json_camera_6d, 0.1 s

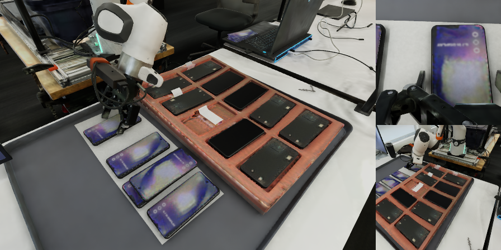R -230 3 642, -43 86 28, -69 -51 51, 88. Camera 466, 2 -72 -69
{"arm": {"position": [-0.230, 0.003, 0.642], "rotation": [-0.583, -0.033, -0.812, -0.687, -0.514, 0.514], "gripper": 0.088}}

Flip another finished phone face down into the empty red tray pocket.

{"arm": {"position": [-0.230, 0.003, 0.642], "rotation": [-0.583, -0.033, -0.812, -0.687, -0.514, 0.514], "gripper": 0.048}}
